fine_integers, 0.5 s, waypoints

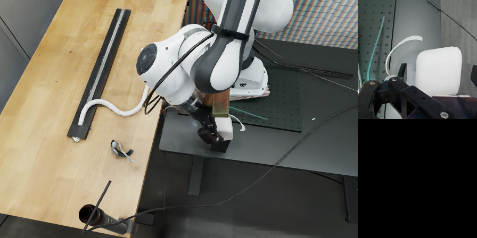R 289 4 177, -5 57 -82, 100 6 -2, 88. Camera 645 -53 887, -44 -9 -89, -21 98 0
28902,364,17728,-18065,-19145,-5487,8840

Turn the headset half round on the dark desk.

28663,354,17171,-17885,-19389,-5660,4808
